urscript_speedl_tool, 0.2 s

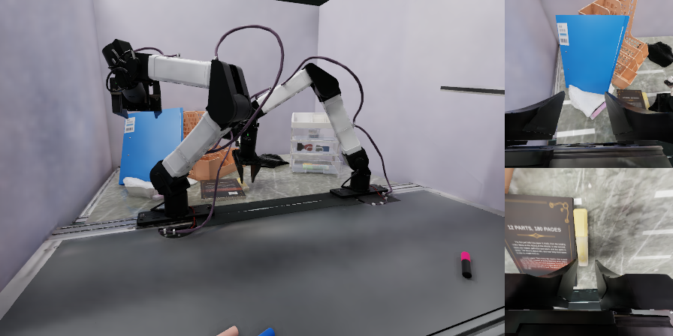R -21 267 908, -10 93 36, 96 0 27, 39. L -359 26 835, -24 30 92, 97 0 25, 86. Camera 307, 0 24 97, 100 0 0

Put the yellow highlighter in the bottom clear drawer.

speedl(in_tool([-0.011, 0.000, 0.029, 0.00, 0.00, 0.00]), a=5) # right
rq_move(139) # right
speedl(in_tool([0.000, 0.000, 0.000, 0.00, 0.00, 0.00]), a=5) # left
rq_move(0) # left
